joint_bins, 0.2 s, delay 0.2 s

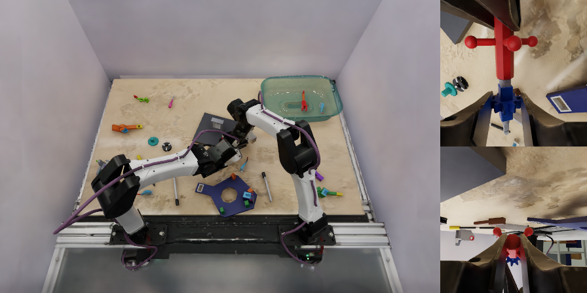R joints 31 127 100 -64 -27 85, 303 6 61, -26 39 -88, -81 -58 -1, 18. L joints -56 95 65 -39 -26 13, 251 75 85, 52 -2 -86, -78 -43 -46, 35. Camera -155 12 954, 48 0 -87, 0 -100 0

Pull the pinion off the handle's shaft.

129 128 129 129 128 128 0 128 120 122 126 128 128 0
